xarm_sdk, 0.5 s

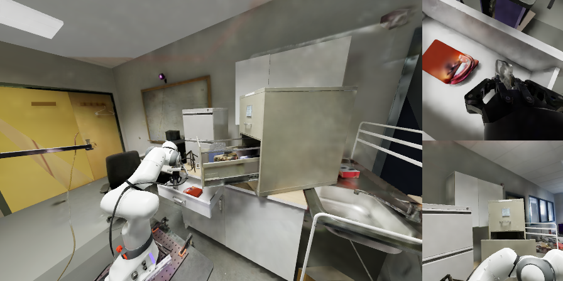R 504 348 -76, -40 -26 -88, -53 85 0, 32. Camera -172 -558 637, 81 54 -23, 54 -84 -4
arm.set_servo_cartesian([504.0, 347.6, -76.2, -179.7, -28.2, -147.9])
arm.set_gripper_position(308)

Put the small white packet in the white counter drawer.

arm.set_servo_cartesian([506.3, 350.1, -81.2, -179.7, -27.3, -147.8])
arm.set_gripper_position(4)
